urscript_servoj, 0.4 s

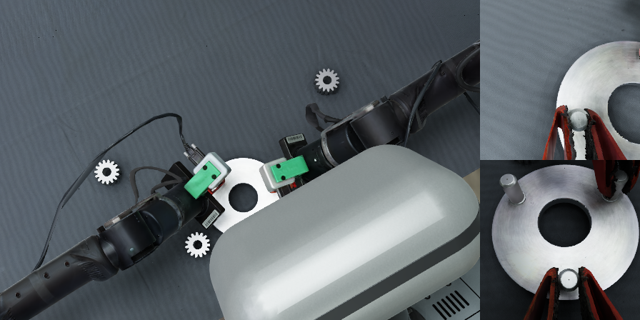R joints -5 136 -44 -58 -50 15, 241 -51 28, 11 66 -74, 99 -16 0, 14. L joints 0 140 -53 53 47 -17, 297 33 29, 15 -66 -74, -97 -23 0, 14. Camera 169 62 1031, 13 -8 -99, -51 -86 0
servoj([-0.0826, 2.3696, -0.7660, -1.0045, -0.8779, 0.2541]) # right
rq_move(216) # right
servoj([-0.0076, 2.4467, -0.9258, 0.9322, 0.8133, -0.2894]) # left
rq_move(216) # left

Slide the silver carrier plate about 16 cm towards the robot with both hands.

servoj([-0.1048, 2.3659, -0.7336, -1.0445, -0.8969, 0.2843]) # right
rq_move(255) # right
servoj([0.0069, 2.4408, -0.8948, 0.9577, 0.8281, -0.3033]) # left
rq_move(255) # left
